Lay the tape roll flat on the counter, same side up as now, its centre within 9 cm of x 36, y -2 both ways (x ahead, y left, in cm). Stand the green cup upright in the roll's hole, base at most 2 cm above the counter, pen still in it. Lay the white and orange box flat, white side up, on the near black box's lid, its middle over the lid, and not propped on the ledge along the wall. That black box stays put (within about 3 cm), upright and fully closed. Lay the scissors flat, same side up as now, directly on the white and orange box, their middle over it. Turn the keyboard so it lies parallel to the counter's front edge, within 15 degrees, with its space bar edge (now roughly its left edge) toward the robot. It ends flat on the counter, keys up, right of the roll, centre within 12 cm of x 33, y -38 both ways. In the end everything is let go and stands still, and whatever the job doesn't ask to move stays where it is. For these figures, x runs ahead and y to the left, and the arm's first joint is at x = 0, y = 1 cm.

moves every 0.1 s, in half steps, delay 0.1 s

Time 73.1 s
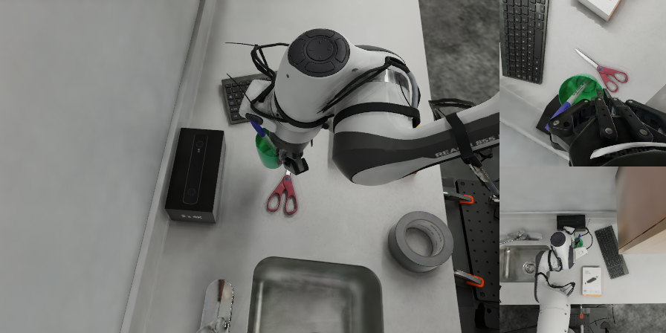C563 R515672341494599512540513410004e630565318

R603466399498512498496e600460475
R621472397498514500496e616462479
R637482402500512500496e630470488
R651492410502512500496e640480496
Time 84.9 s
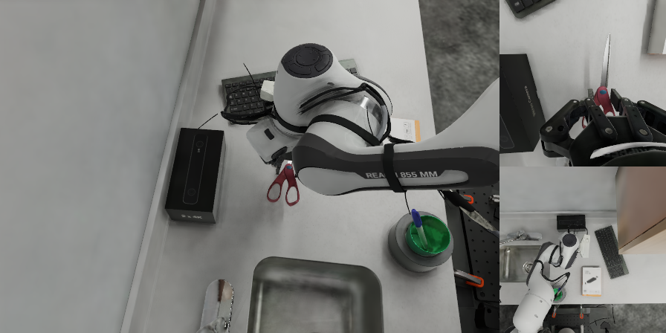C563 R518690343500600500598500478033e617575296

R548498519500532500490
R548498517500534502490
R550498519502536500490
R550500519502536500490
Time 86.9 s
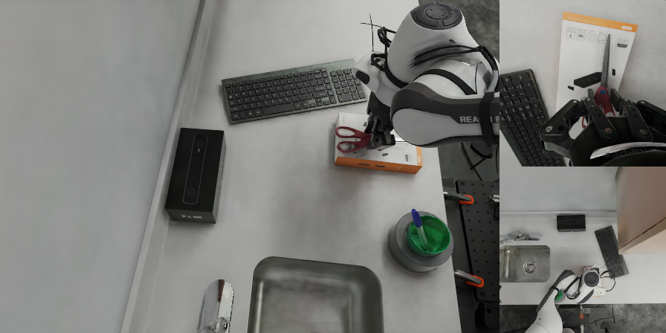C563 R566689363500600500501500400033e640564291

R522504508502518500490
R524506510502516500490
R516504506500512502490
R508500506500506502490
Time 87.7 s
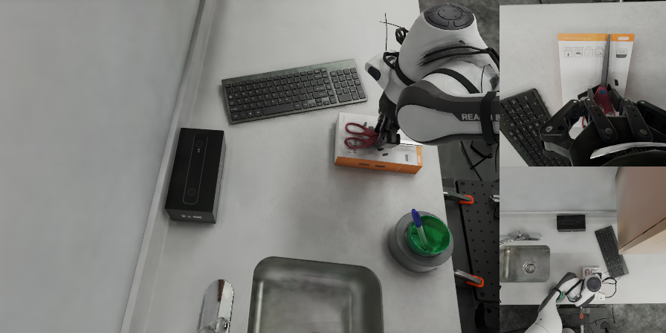C563 R572691364500600499487499401033e640564289

R498510502
R498504502502500500517
R498500502502500500517
R500500502502500500517
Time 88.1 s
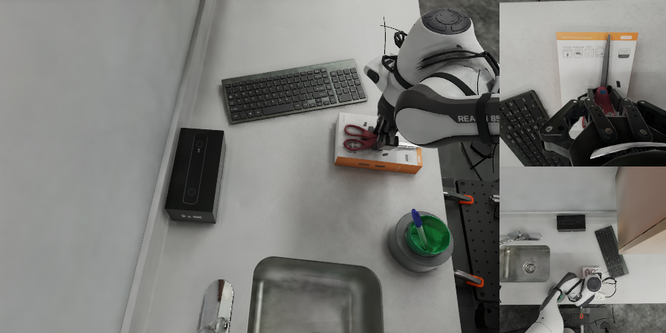C563 R572693365500600499486499401036e639564290

R500500502502500500512
hold
hold
hold
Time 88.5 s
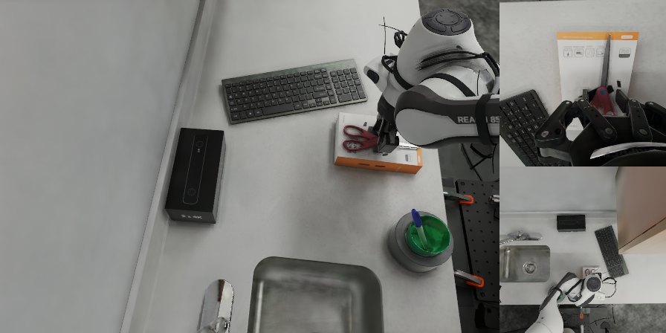C563 R572693365500600500486500401051e639564290

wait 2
R500478500
R500456500
R480456506498500500532
R460476514498500498532
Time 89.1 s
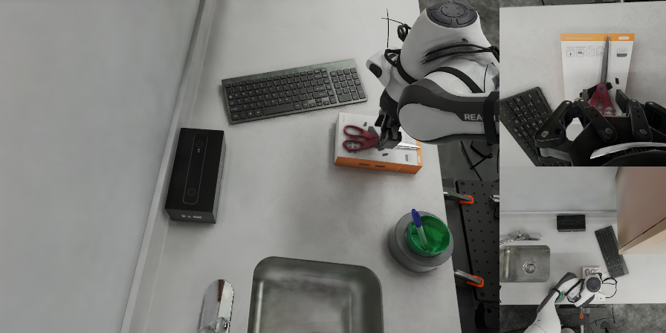C563 R572689365500600501486501401051e640565287

R448496523498500498530
R444502521498500498520
R442504519498500498511
R444504519
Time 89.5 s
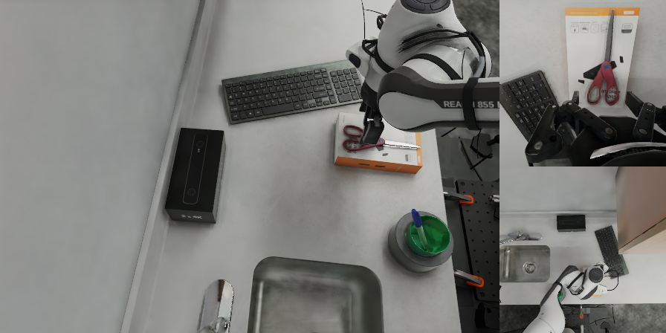C563 R562686369500600500486500401080e635565292

R464502514
R474500514
R474502510
R468500512500500498500
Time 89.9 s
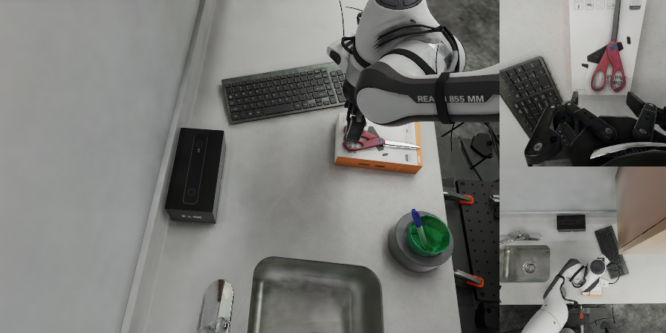C563 R553687372501600500486500401083e628568297

R474500510
R486498506
R490500504
R488500506
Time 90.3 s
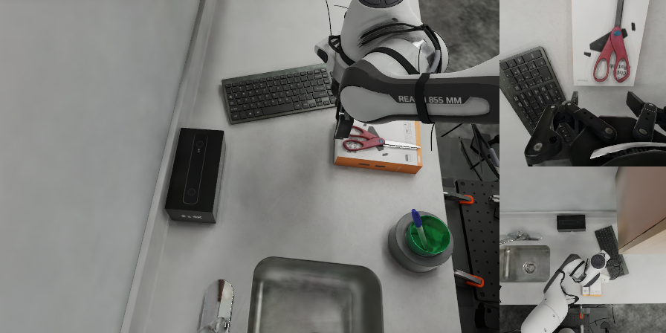C563 R549688373502600500486501401083e624570297

R484498506
R484498506
R486498506
R488500506
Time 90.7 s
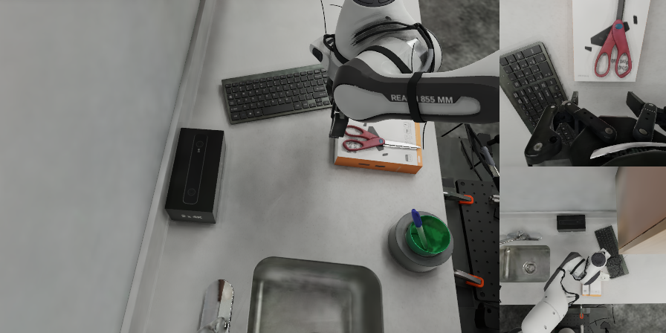C563 R546688374502600500486501401083e622571297

R494500504
R496498502
hold
hold
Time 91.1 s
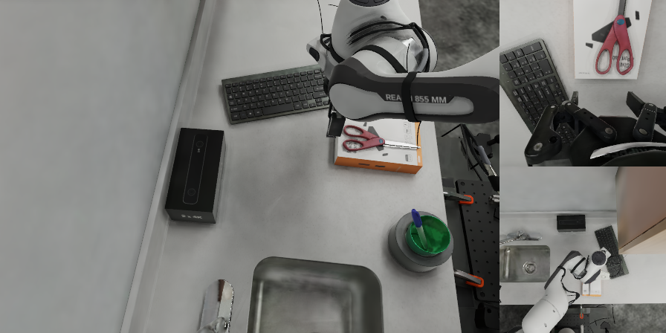C563 R545688375502600500486501401083e620572298

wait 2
R500522500
R500548500498500498500
R500564502
R498562502
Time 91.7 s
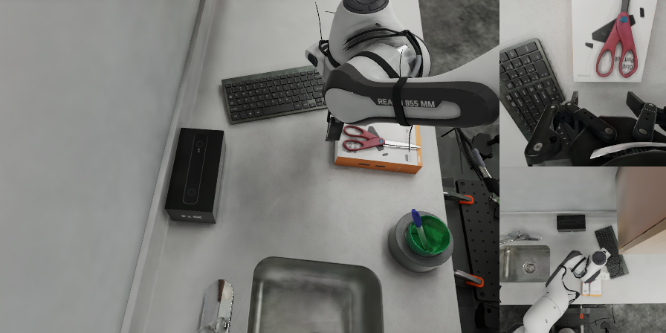C563 R545694375503600499486500401083e617575298

R496542498
R500532500
R502516500
R506506500
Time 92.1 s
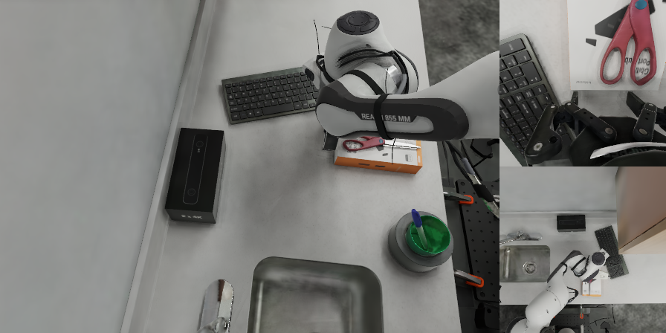C563 R545703374503600499486499401083e613578298

R512498500
R514496498
R524494500500506502500
R530494506500512500500
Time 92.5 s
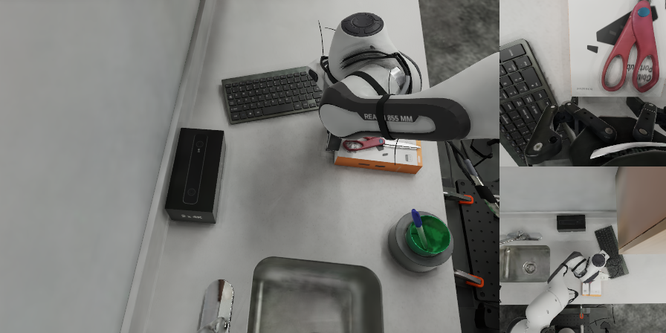C563 R547704374503600499486499401083e613578298

R544496509500520500500
R552496511502524500500
R556496507502524502500
R552496503500524502500
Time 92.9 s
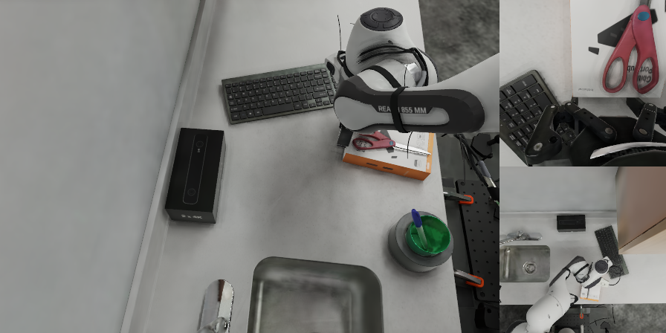C563 R556703377504600499472500404083e616576298

R538496500500518500500
R526496500500510500500
R504496500
R494496502
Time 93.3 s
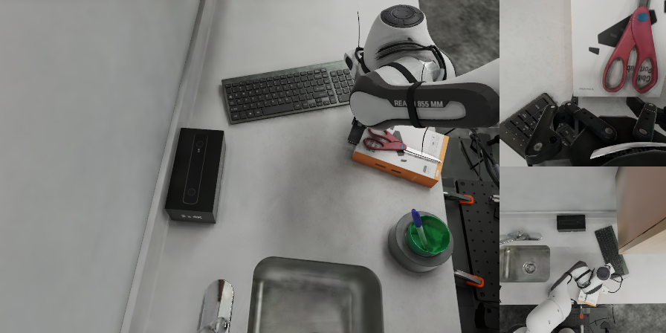C563 R564703378503600499460500408083e620573297

R488470504
R492448504
R496426500
R500422498
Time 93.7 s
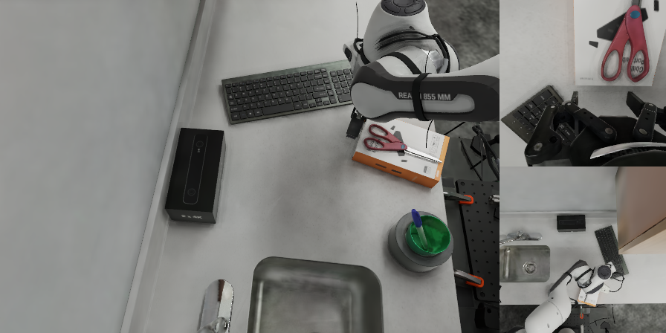C563 R562695379502600499460500409083e622572296

R504454498
R504488496
R504508498
hold
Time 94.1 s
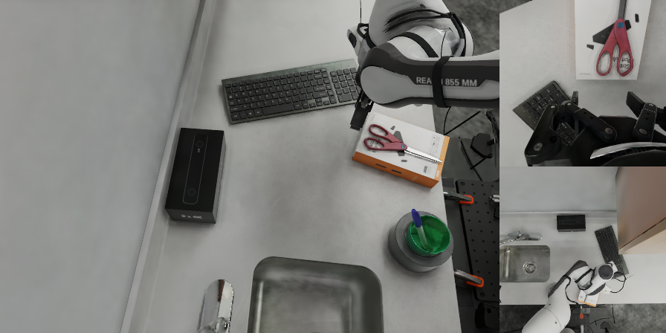C563 R562688378503600498460499409083e626569295

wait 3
R502500498e502500498
R504500492500492498500e504500494
R506500484500480498500e506498490
R508500476498472498500e510498484
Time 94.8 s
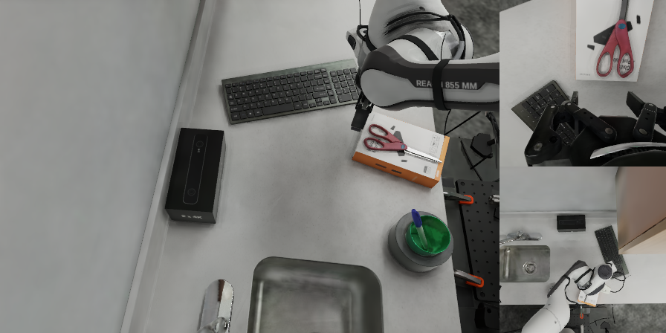C563 R562688377503600499464500407083e627569294

R512500472498466498500e512498480
R514498466498460496500e514498476
R516498460496454496500e518498474
R516498458496450496500e520498474
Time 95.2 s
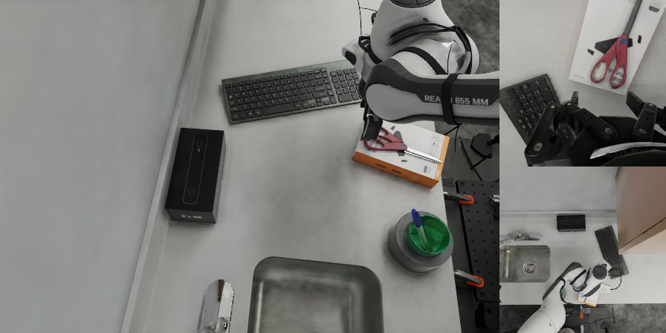C563 R564688372506600499487500401083e629568291

R520498460496446496500e522498474
R523498456494444496500e526496472
R523498454494444496500e526498472
R523498456492444496500e528498474
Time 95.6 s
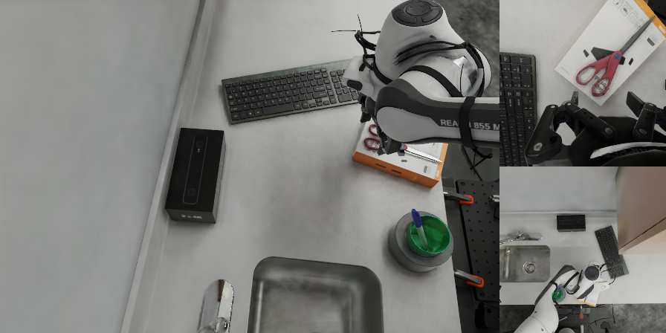C563 R567688363510600498528496404083e634568286

R525498456492444496500e530496476
R524498460492446496500e530496478
R522498462492448498500e530496480
R522498464492452498500e528498482
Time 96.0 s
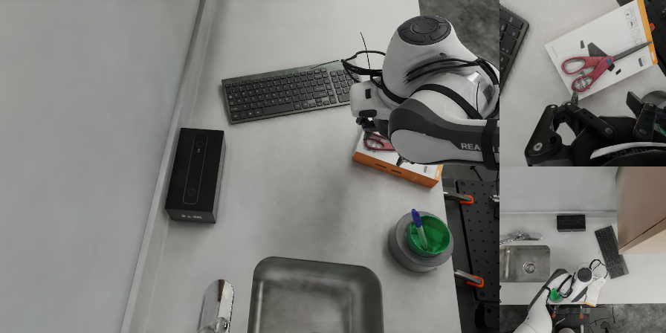C563 R572688353514599498568489428083e640567281

R520498470494458498500e528498484
R518498474494464498500e524498488
R516498478494472500500e520498492
R512498486494480500500e514498494
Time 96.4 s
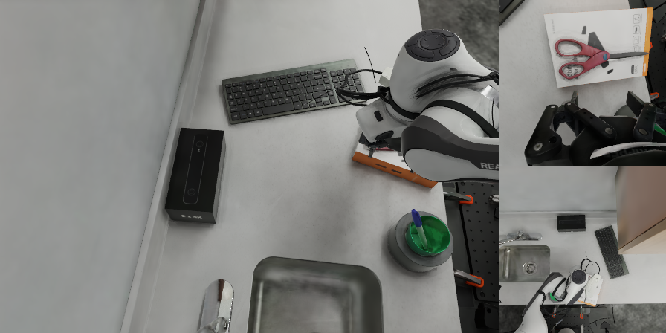C563 R575688347516599498587485452083e645567278

R508500490496488500500e508500496
R502500496e502500498
hold
hold
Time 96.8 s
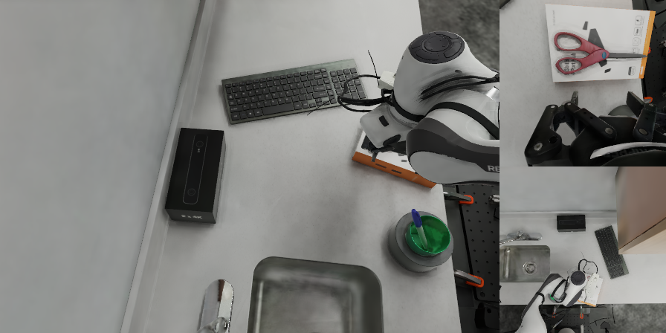C563 R576688345516599497590484459083e646566278

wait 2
R500524498
R498548496
R494566498
R490564500500500502500
R492548502
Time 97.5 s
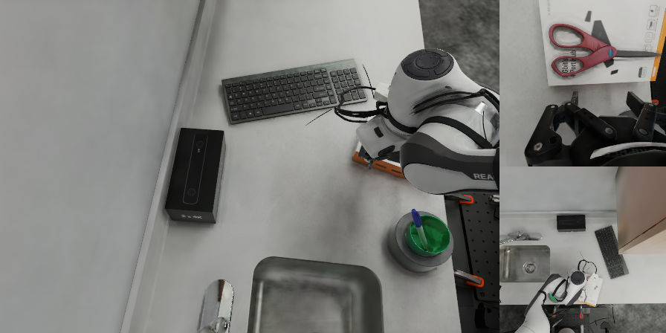C563 R576697345516599497590484459083e642566282

R496536502
R498518504
R500510504
R502502510
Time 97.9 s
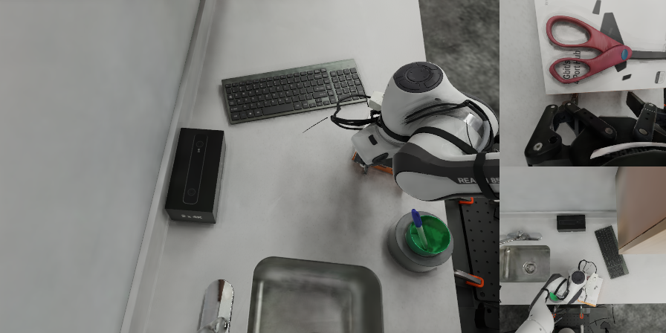C563 R576703346516599497590484459083e638566287

R504500514
R504498528500510502500
R504498536502520502500
R505498552502530502500
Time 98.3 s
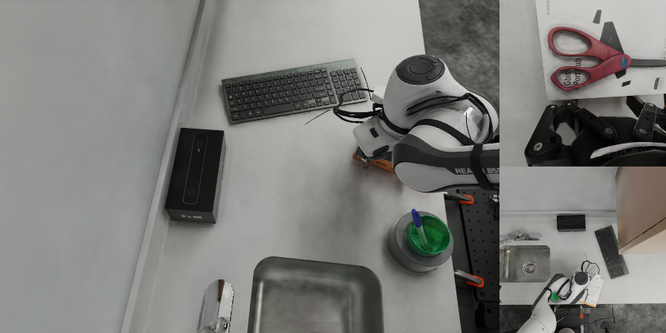C563 R577703350515599497588485454083e637566288

R509498558504534502500
R515498564504536500500
R519498560504536500500
R521500554502534500500
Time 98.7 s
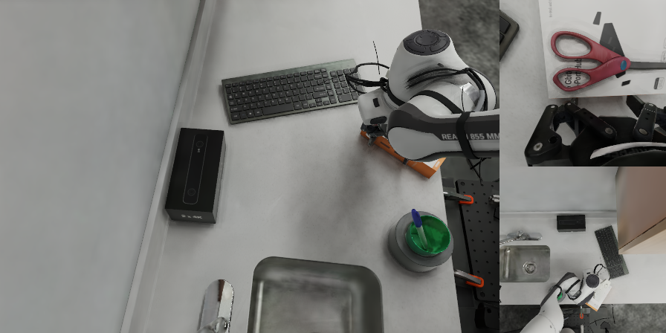C563 R581702363513599496573487433083e633567291

R525500552502532500500
R520500536500524498500
R512498524500516498500
R496498504502508500500
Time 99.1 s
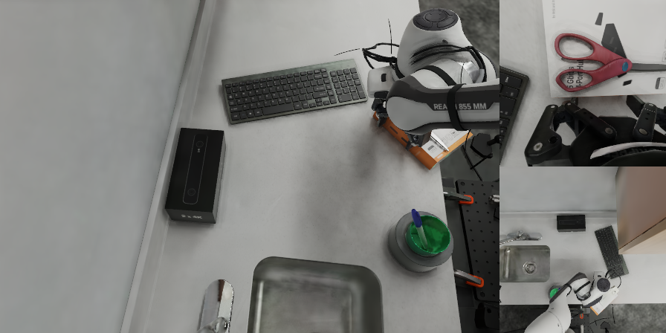C563 R586702372513599494557488419083e629568294

R490498496
R490476494
R496454498
R498424498
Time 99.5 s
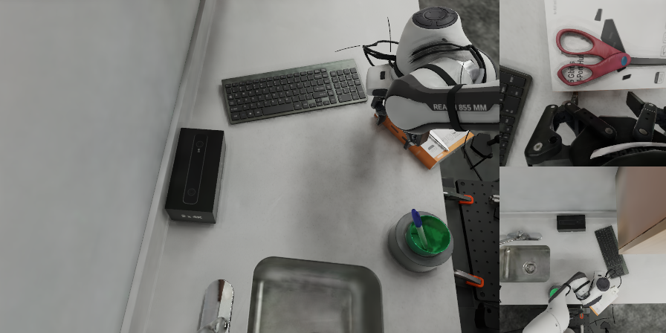C563 R584701372512599495555489417083e629568292

R498410496
R498412496
R500424496
R502462498
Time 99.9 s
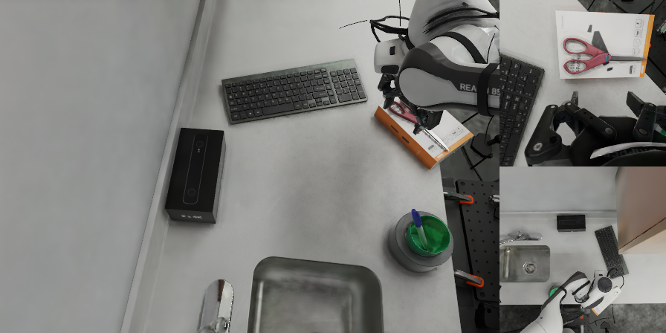C563 R583684372512599495555489418083e635568284

R502488498
R502506500
hold
hold
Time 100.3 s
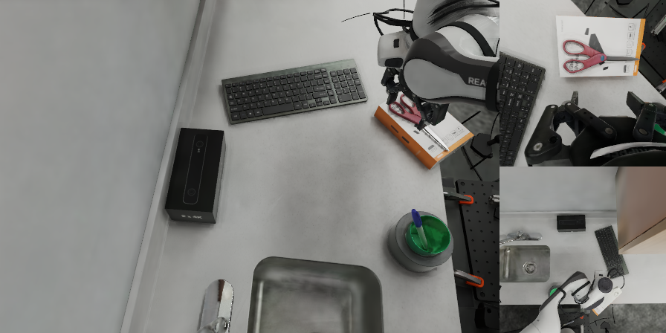C563 R584679371512599494555489417083e637568282

hold
hold
hold
hold
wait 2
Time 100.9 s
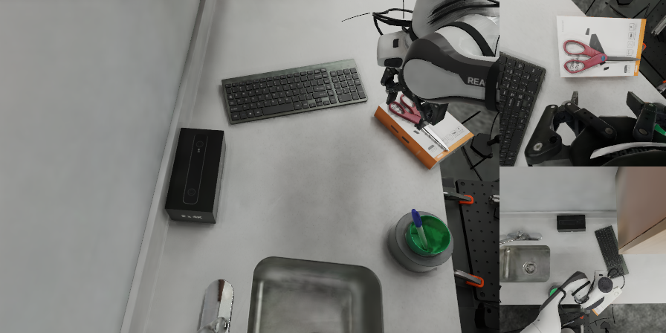C563 R584679372512599495555489417083e636568282

R504500502498502500500e498500504
R512500508496506498500e490502506
R524500512492512496500e476508508
R534498518488516494500e464514510
R542498522486522492500e452520509
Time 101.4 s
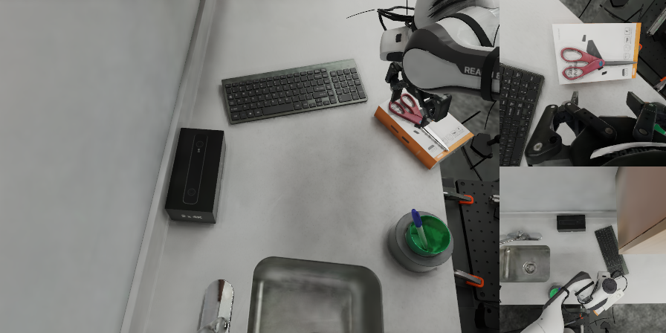C563 R587679374514598490549484414083e633569284

R548498523482526492500e444526517
R554500521480530494500e438528525
R558500521476532494500e434532535
R558502519474534494500e429536549
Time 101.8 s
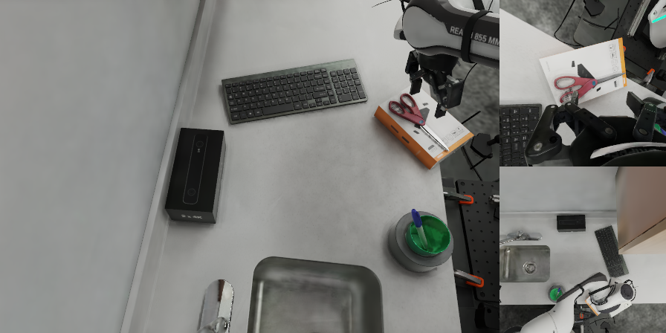C563 R599679379516595473529470409083e623573290

R554504517470534496500e429540563
R552504513470536498500e433542573
R550504513468538500500e441544583
R546502513468538504500e449546593
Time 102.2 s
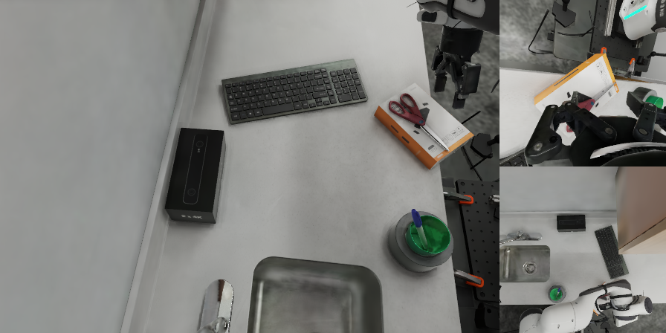C563 R612680381508586450502450414083e610580304

R542500512466536508500e459546602
R538500512468536510500e471546602
R532500512470534510500e483544598
R528500512472530510500e491542592
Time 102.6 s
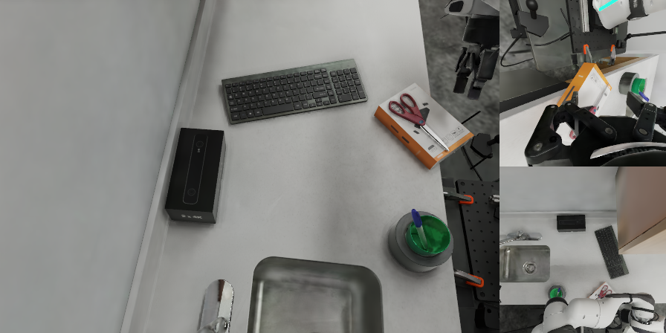C563 R620680383490573433484432428083e604588322

R524498512476528512500e499538584
R520496514480524512500e503534572
R516496512484520510500e507528558
R508498510488514508500e506522542
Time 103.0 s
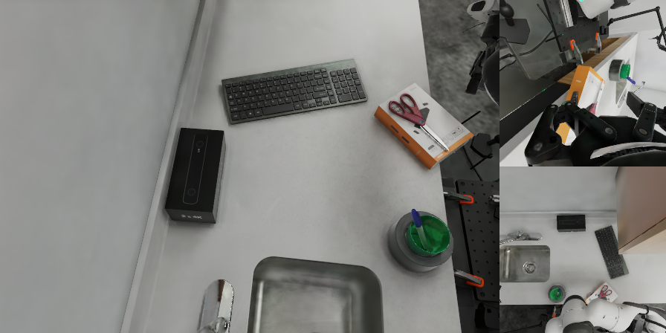C563 R627680386467557425476418448083e604595341

R502500506494508504500e502516522
Re498508506
hold
hold
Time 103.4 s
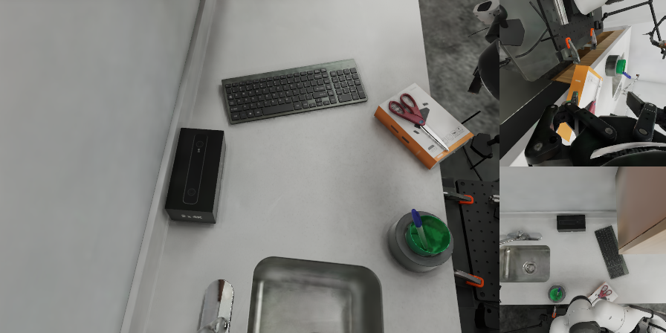C563 R628679387462553424475415453083e605597346

hold
hold
hold
hold
hold
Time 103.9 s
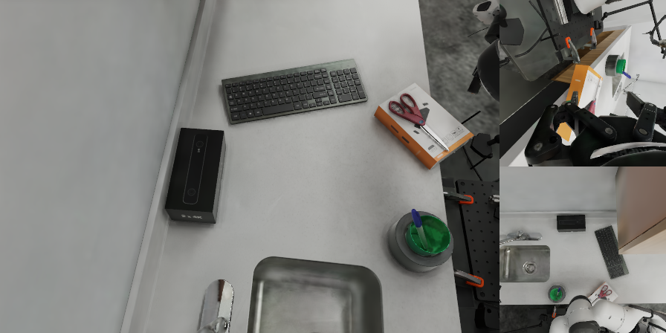C563 R628679387461553424475415453083e605598347

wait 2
R500516498490500506500
R498530498480500512500
R502546502470500516500
R504544506470500518500
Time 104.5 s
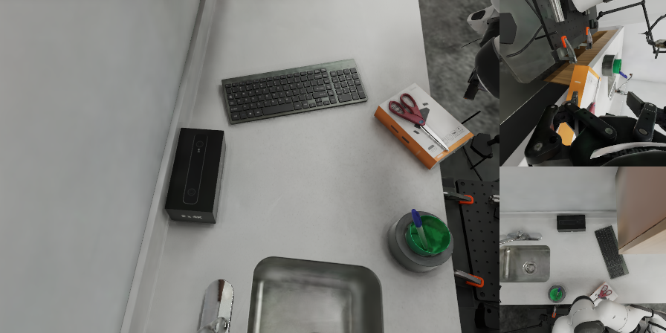C563 R627683386459543420480410462083e607601352

R498540504470498518500
R496540502470498516500
R496542502470498516500
R498544502470500516500
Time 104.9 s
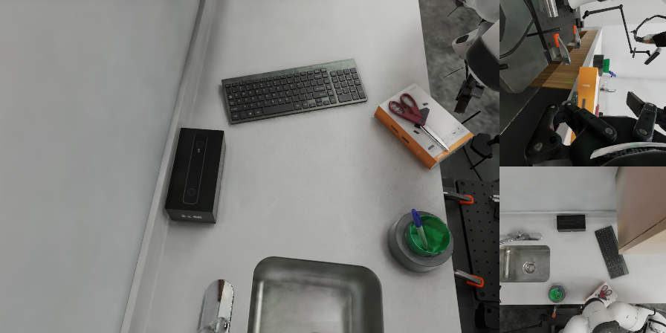C563 R627692385455519413491402483083e612612367

R488534486476500514500
R478524468482498510500
R472510458492498504500
R474502458
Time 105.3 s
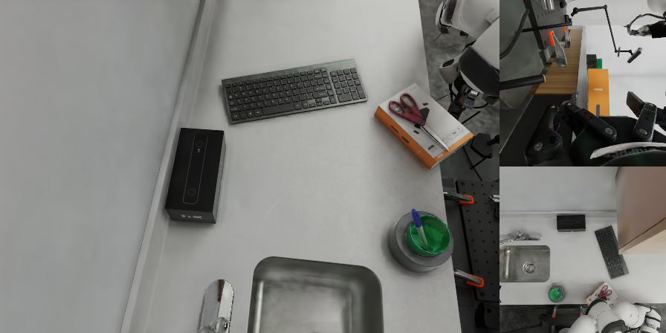C563 R625699382454501411499400500083e616622374

R482500466
R484498470
R490500484502500500460
R496500494502498500460
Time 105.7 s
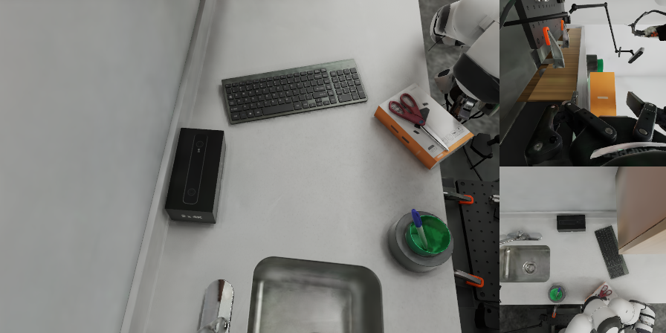C563 R621700373454499411500400501081e611621369

R500498502502500500460
R500498504500500500460
R498498502500500502460
R498498502500500502460
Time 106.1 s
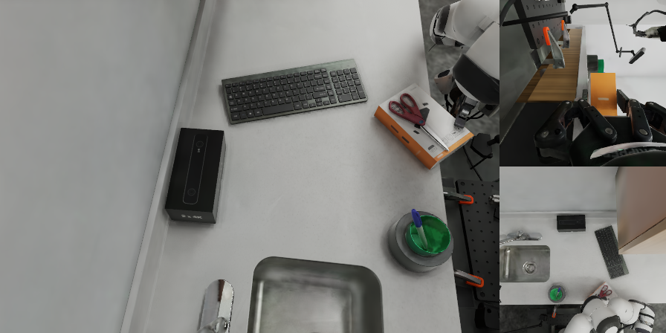C563 R621700373454500411500400500047e610620368

R500498500500500500460
R500498500500500500460
R500498500500500500460
hold
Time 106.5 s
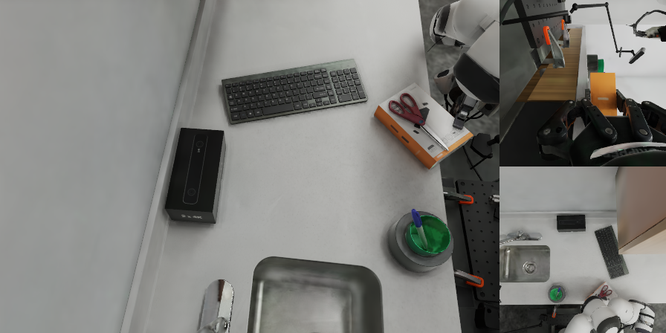C563 R620700373454500411500400500043e611620368

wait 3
R500478500
R500458500
R498440500
R498438498
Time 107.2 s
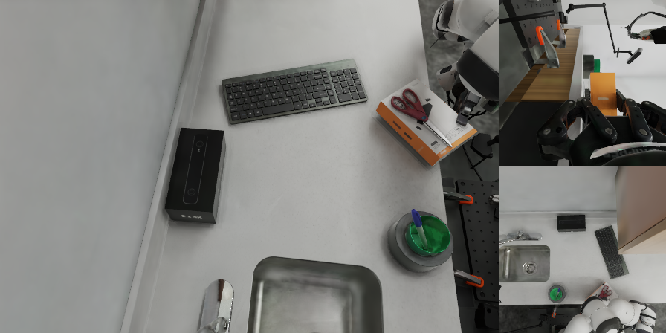C563 R621694373454500411500400500043e611616367

R500466496
R500492498
R500506500
hold
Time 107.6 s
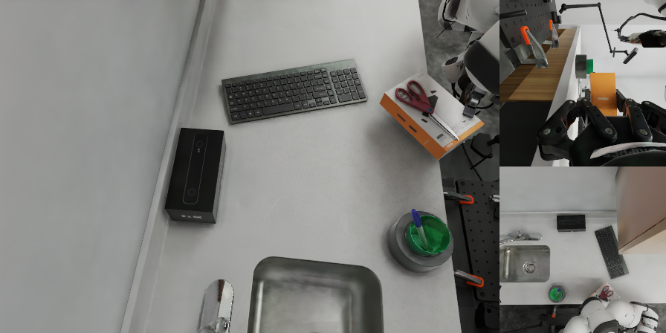C563 R620688373454500411500400500043e611611365

hold
hold
hold
hold
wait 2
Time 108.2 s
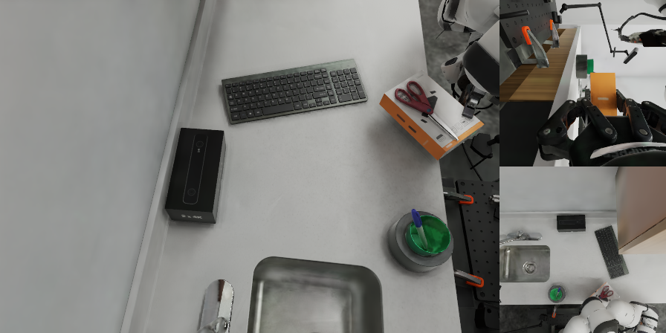C563 R620688373454500411500400500043e610611364

hold
R472472490500504500490
R444444481500508500490
R428442473502508500490
R432462473502508498490
R448482479500510498490
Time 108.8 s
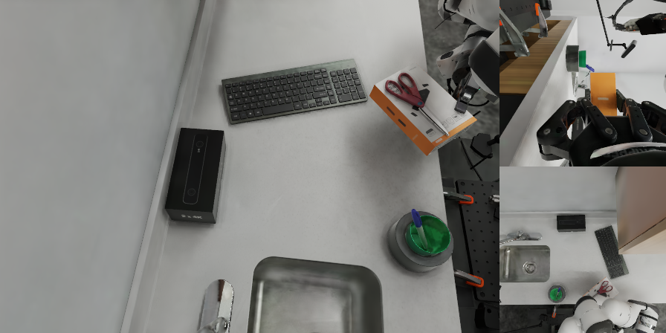C563 R609678370450500413501400500043e608604357

R446488479500512500490
R438488479500510500490
R434492477500510498490
R434498475500510498490
